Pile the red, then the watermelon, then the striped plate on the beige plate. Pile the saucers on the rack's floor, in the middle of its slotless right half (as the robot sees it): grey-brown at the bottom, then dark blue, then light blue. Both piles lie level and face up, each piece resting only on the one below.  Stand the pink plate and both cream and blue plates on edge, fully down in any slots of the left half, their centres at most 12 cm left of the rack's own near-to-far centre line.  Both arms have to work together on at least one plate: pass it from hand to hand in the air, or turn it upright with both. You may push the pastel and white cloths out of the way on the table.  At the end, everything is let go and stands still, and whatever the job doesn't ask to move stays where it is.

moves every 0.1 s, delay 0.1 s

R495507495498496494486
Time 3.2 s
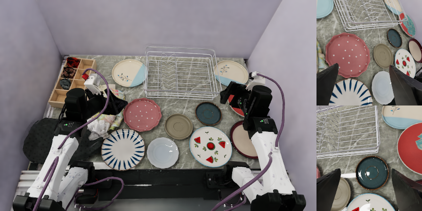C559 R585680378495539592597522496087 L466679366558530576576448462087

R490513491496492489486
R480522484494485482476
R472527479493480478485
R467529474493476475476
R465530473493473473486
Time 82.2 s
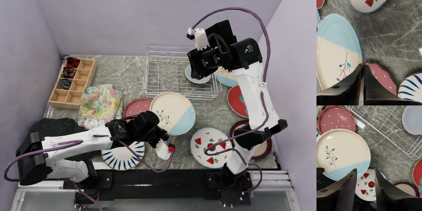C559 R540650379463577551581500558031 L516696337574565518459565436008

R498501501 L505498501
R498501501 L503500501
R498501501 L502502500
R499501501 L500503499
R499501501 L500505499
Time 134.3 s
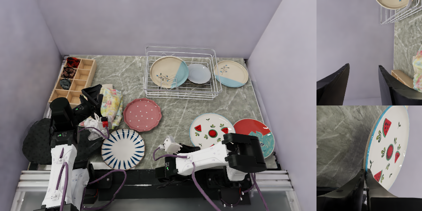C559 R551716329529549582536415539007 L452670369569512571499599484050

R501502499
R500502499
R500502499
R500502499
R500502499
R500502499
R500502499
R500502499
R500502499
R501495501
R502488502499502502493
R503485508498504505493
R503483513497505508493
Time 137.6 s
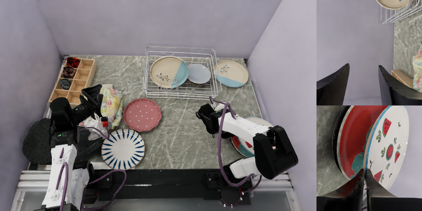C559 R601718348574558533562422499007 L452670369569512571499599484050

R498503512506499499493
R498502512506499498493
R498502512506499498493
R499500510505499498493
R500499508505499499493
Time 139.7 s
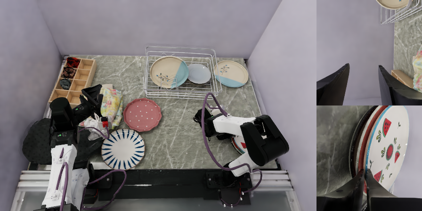C559 R601729351575555537560420495007 L452670369569512571499599484050

R500509502
R499508501500500503493
R498508500499500504493
R498508500499500504493
R498508499499500504493
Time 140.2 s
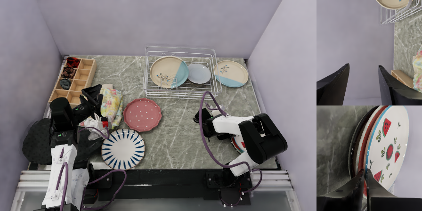C559 R602730352577552537559419493007 L452670369569512571499599484050

R497508499499500504493
R497507499499500504493
R497507498498500504493
R497507498499500504493
R497506498498500504493
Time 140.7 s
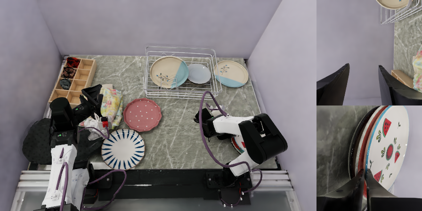C559 R602730352577552538558419493007 L452670369569512571499599484050

R497506498499500504493
R497506498499501504493
R497506498499501504493
R497506498499501503493
R497506498499501503493
R497505498499501503493
R497505498499501503493
R497505498499501503493
R497505498499501503493
R497504499500501503493
R497504499500501503493
R497505499500501503493
R497504499500501503493
R497504499500501503493
R497504499500501503493
R497501498500501503493
R496497497500501503493
R495497496500501503493
R495497495500501503493
R495500496500500503493
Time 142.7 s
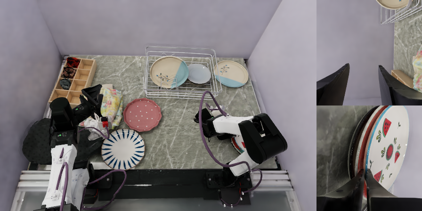C559 R603730352577552537558419493007 L452670369569512571499599484050

R496502496
R496502497
R496502497
R497501497499500503514
R497500497499500503509
R497498497499500503518
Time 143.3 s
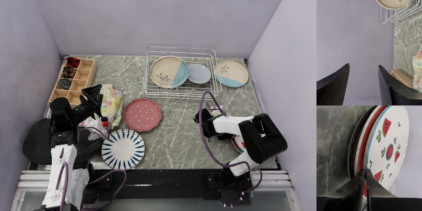C559 R603729352578551537557418493015 L452670369569512571499599484050

R495499497499500504510
R489495498499500505512
R483492499499500506506
R472483500499497507507
R463474503500495507505
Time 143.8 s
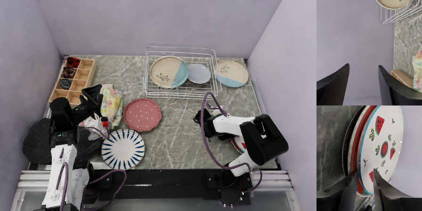C559 R601727350577552535557418496028 L452670369569512571499599484050

R451475503498485509500
R444478501496477512500
R444483496494468510500
R444487496493463509500
R444490498495460508500
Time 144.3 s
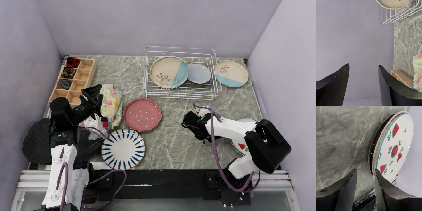C559 R580724349554568550569431520032 L452670369569512571499599484050

R445493498496459507500
R445494497499459506500
R443494497501459507500
R442493496503458507500
R442492495504458508500
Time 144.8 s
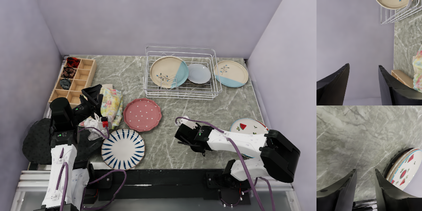C559 R560726344517577561556441558032 L452670369569512571499599484050

R441490494506458508500
R439489492507458508500
R438488490509458508500
R437486488510458509500
R437483485512458510500
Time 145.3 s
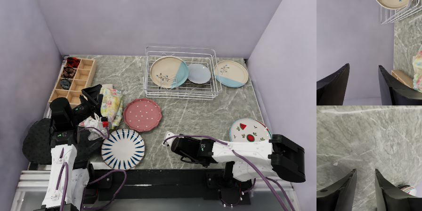C559 R542729337480578559524445580032 L452670369569512571499599484050

R436480483513459511500
R435477480515459512500
R435475478516459513500
R435473475517460514500
R436472473518460515500
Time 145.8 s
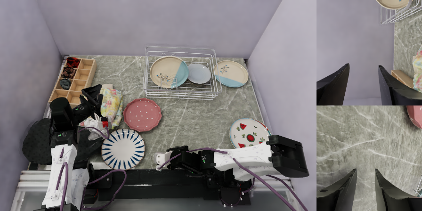C559 R526729328450573547490441580032 L452670369569512571499599484050

R437472470519461515500
R439471469520462516500
R442470469521464516500
R445469469520467517500
R451471473518472517500
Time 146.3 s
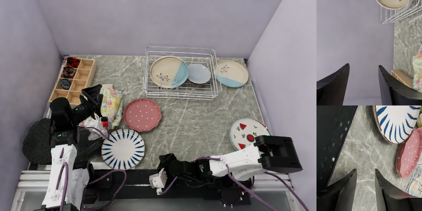C559 R508728315426562525459428556032 L452670369569512571499599484050

R456473477516477516500
R464481487513484513500
R470487495510490510500
R477485500508495509500
R481480502506498509500
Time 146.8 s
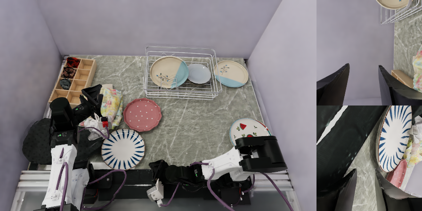C559 R500732309420559514450423539032 L452670369569512571499599484050

R482474502505499511500
R483474503505500511500
R483474503504500510500
R484476503504501510500
R486478503504501508500
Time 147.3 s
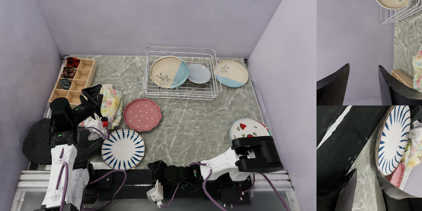C559 R498730309418556513451421537032 L452670369569512571499599484050

R488481503503501507500
R491485503502502505500
R496491503501502503500
R500496502
R501498501
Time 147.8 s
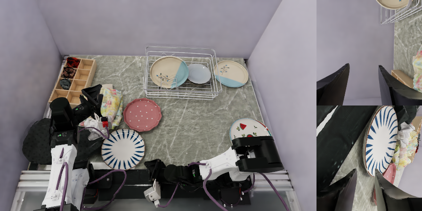C559 R495726310415551515457417535032 L452670369569512571499599484050

hold
hold
hold
R501502499
R501503499
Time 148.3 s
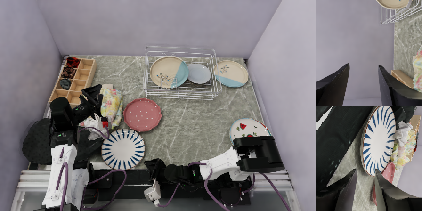C559 R495725310415550516458417535032 L452670369569512571499599484050

R501503499
R501503499
R501503499
R501503499
R492504501499499502500
R482506503499498504500
R476512506499498504500
R474516510500498503500
R477514513500498503500
R480512513501498503500
R484511511501498502494
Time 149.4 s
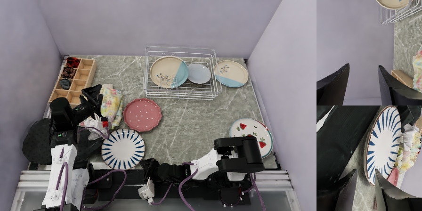C559 R488732313415550516458417536032 L452670369569512571499599484050

R487512509501499500494
R491509506500499500490
R495507504500499500494
R498504503500498501492
R498504503500498501495
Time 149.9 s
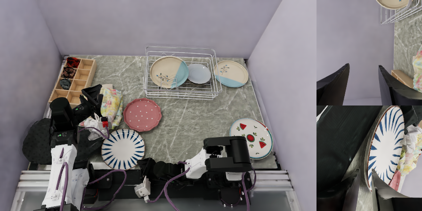C559 R486735314415550516458417536020 L452670369569512571499599484050

R499504503
R500505503
R500505503
R501505502
R501504501500499499493
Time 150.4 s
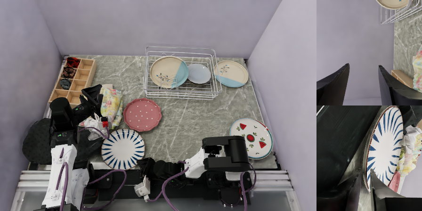C559 R485735315415550515458417536017 L452670369569512571499599484050

R501502499500499500493
R501501500500500500495
R501501500
R502502500
R502502500
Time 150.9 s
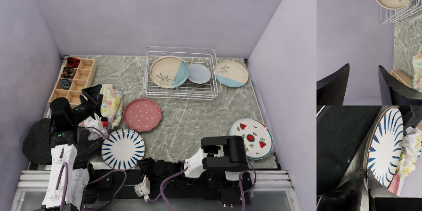C559 R485735315414549515458416535010 L452670369569512571499599484050

R502502500500501499490
R502502500500501499490
R502501500500501499493
R502502500500500499493
R502502500500500499493
R502502500
R502501500
R502501500
R502501500
R502502500
R502501500
R502501500
hold
R501501500
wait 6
R498491501501500502493
R495481502502500504493
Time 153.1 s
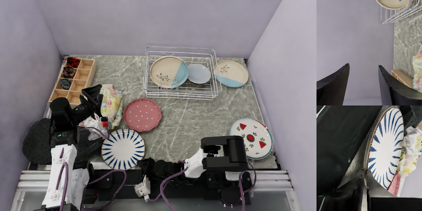C559 R485735315414549514458417536007 L452670369569512571499599484050

R495468504502500507493
R492456506503501510493
R493444510504501514493
R492432515505501518493
R493431517505501519493
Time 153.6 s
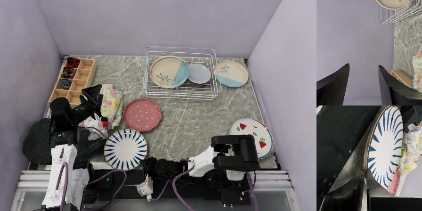C559 R490732316417554514453419536007 L452670369569512571499599484050

R492431518506501520493
R486439513506500520493
R482449508506499519493
R479455505505499518493
R478455505505499519493
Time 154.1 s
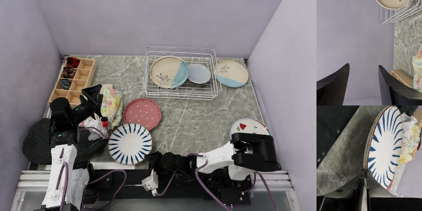C559 R494727319417554515454419536007 L452670369569512571499599484050

R476453505505500520493
R475451506506500521493
R475451506505500521493
R475451506505500521493
R476453505504501520493
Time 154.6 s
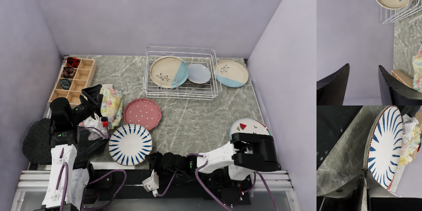C559 R493726319416553515454418534007 L452670369569512571499599484050

R478457504503501519493
R481464503502501516493
R486473502501501513493
R491482502501501509493
R494488501500500506493
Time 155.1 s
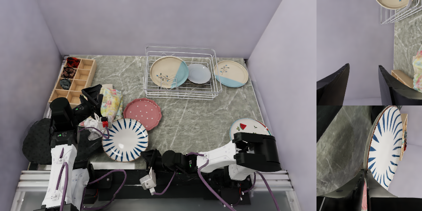C559 R489717320410541517465412532007 L452670369569512571499599484050

R496493500500500504493
R498496499
hold
hold
R500502499
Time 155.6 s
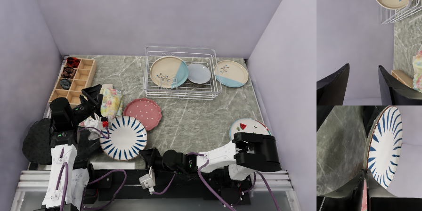C559 R487715320409537517469410532007 L452670369569512571499599484050

R501502499
R500502499
R501502499
R501502499
R501502499
R500502500
R501502499
R508504503499504494493
R516506507498507490493
R525504513497513487493
R531502518497518486493
R539502521497523485493
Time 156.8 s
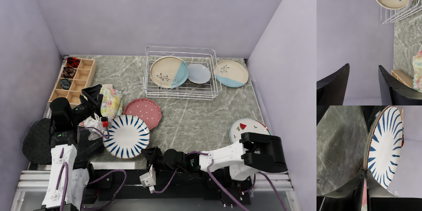C559 R491712322412542523468413536007 L452670369569512571499599484050

R546503524497526485493
R552503525497529485493
R556502525497530486493
R557499524497531488493
R559498524498532490493
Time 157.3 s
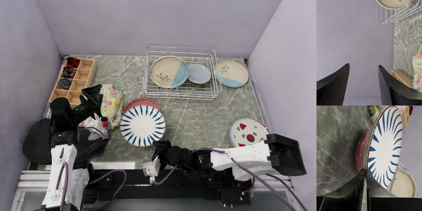C559 R505706330425549545476417549007 L452670369569512571499599484050

R561498523499532491493
R563499524500533490493
R565500523501533490493
R567499524502533489493
R569500524503533489493
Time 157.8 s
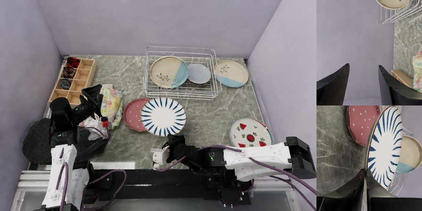C559 R520699336441549564495419558007 L452670369569512571499599484050

R572500524503534488493
R574502525504535488493
R575502523504535487493
R575504521504535486493
R575504520504535485493
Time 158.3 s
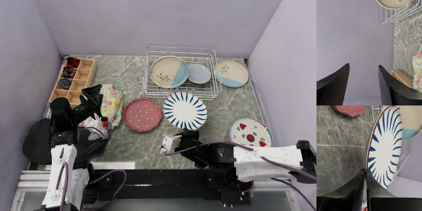C559 R537696343463549579518420558007 L452670369569512571499599484050

R575505518504534485493
R576506516504534484493
R576507513503534484493
R575508510503534483493
R573509508502534482493
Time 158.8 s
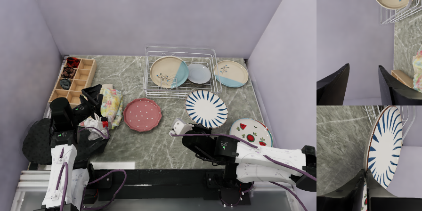C559 R551696348488550586538423551007 L452670369569512571499599484050

R573511506501533481493
R572513503499533480493
R571514501498533480493
R570516497497532479493
R569516495496532478493
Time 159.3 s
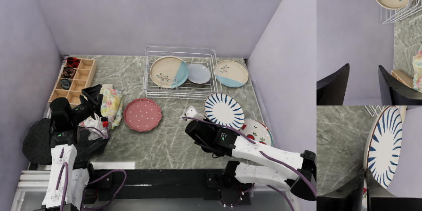C559 R568701353519553583560427533007 L452670369569512571499599484050

R569516491495532478493
R569517489493532477493
R568517485492531477493
R568516483491530477493
R564515480491528477493
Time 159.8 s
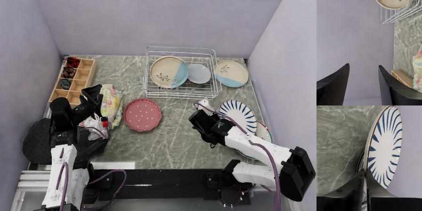C559 R582708356545557569571430511007 L452670369569512571499599484050

R561515478490526477493
R555515477489522477493
R551515476488519477493
R546514473486514476493
R544515469484510475493
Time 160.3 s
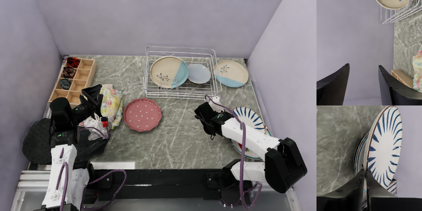C559 R591714357559558556573431494007 L452670369569512571499599484050

R539511467483507474493
R537506467483505475493
R534500469484503475493
R534498469484503475493
R534498468484503475493
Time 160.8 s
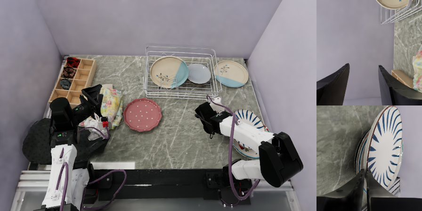C559 R593718357562558553572431491007 L452670369569512571499599484050

R535498467483503475493
R533496468484503476493
R528492473486502479493
R523488478489501482493
R518488482491501485493
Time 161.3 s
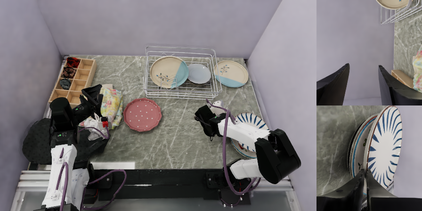C559 R597719353569554547564423495007 L452670369569512571499599484050

R515490484491500488493
R512493486492500491493
R509495488492500493493
R506497490493500495493
R504499492495500497493
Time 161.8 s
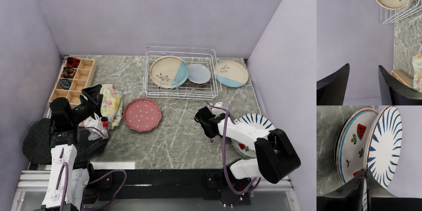C559 R601717351574550545557418497007 L452670369569512571499599484050

R502500495496500499493
R500500498
hold
hold
R499501501
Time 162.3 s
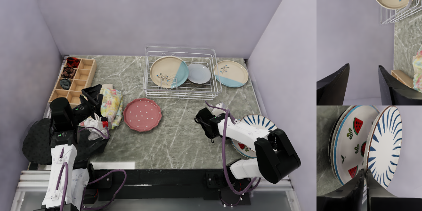C559 R602717349575550543555416500007 L452670369569512571499599484050

R498501501
R498501501
R498501501
R498501501
R498501501
R498501501
R497508501501499501493
R495515501502498500493
R494522501503498500493
R495527500504498499493
R495525501505498499493
R496522503506498499493
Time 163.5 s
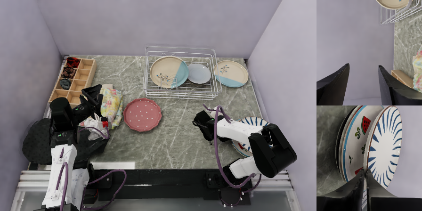C559 R601724348575550543554416502007 L452670369569512571499599484050

R497517504506499499493
R498514504506499499493
R499508503505499499493
R498507502505499501493
R497506501504499502493
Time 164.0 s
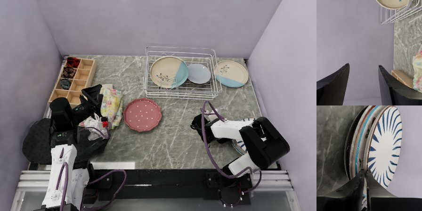C559 R601727349577547544552414500007 L452670369569512571499599484050

R497506501503499502493
R497506500503499502493
R497506500503499502493
R496506500502499503493
R497506500501500503493
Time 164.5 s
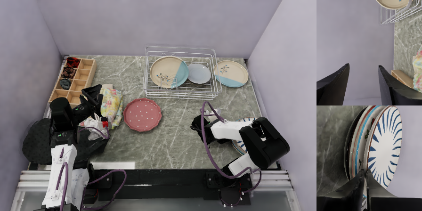C559 R601727349577544546551414499007 L452670369569512571499599484050

R497506500500500504493
R497506499500500503493
R497506499500500503493
R497505499499500503493
R497505499499500504493
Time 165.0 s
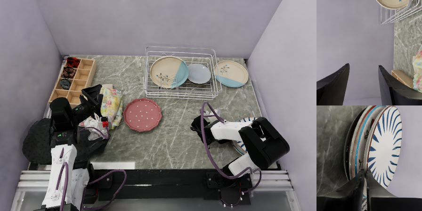C559 R601727349577544547550414498007 L452670369569512571499599484050

R497505499499500504493
R497505499499500504493
R497505499499500503493
R497505499499500503493
R497505499499500503493
R498505499499500503493
R498504499
R498503499
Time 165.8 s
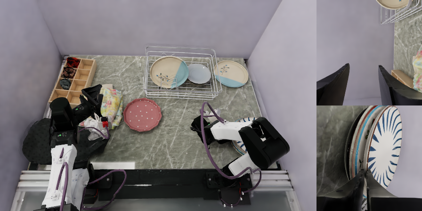C559 R601727349576544547551414498007 L452670369569512571499599484050

R499503499
R499503500
R499503500
R499503500
R499503499
R499503499
R499503499
R499503500
R499503499
R499502499500501502514
R500501500500501502509
R499499499500501502518
R496501499499501505510
R490497499499501506512
R483495498499501507506
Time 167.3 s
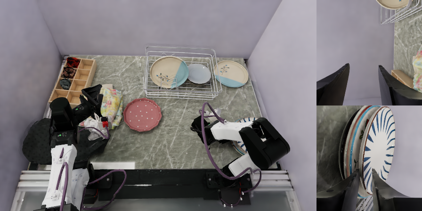C559 R602725349578540548547412499024 L452670369569512571499599484050

R475485500502504510508
R471476502505507512505
R478476509513515516500
R492475511518521516500
R504481517522525517500
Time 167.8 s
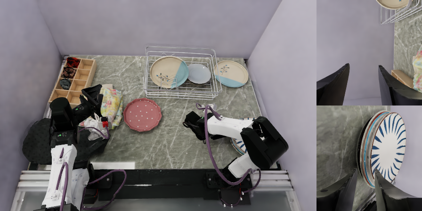C559 R589722353570552548565425486031 L452670369569512571499599484050

R509484523526528519500
R511484531528527519500
R511484537531526520500
R513483542533526520500
R514482545534525520500
